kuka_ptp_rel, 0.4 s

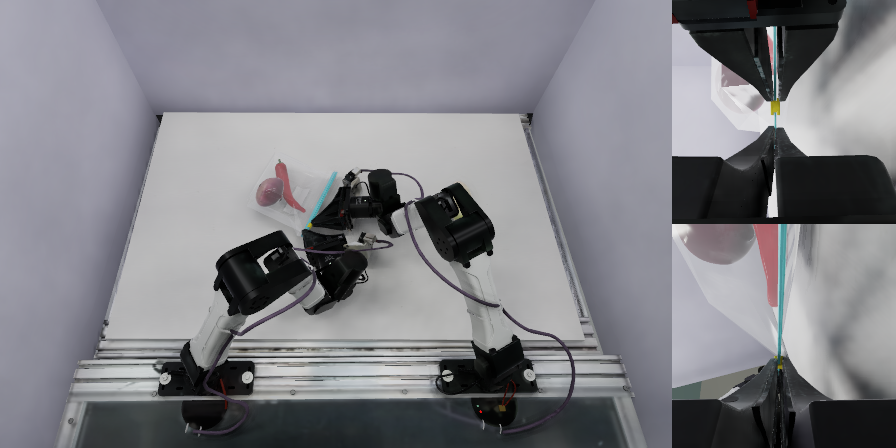R joints 28 137 73 41 -54 76, 378 71 43, 11 97 -23, -10 -22 -97, 6. L joints -57 123 45 49 -68 52, 338 92 44, 96 23 -19, -14 -22 -97, 2. Camera -170 29 967, 50 -1 -86, -1 -100 0

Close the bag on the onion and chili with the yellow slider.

R: PTP_REL {A1 0.11, A2 -0.16, A3 0.19, A4 -0.58, A5 -0.11, A6 -0.39}
R: GRIP(0.0)
L: PTP_REL {A1 -0.18, A2 -0.02, A3 -0.04, A4 0.52, A5 0.21, A6 0.23}
L: GRIP(0.0)
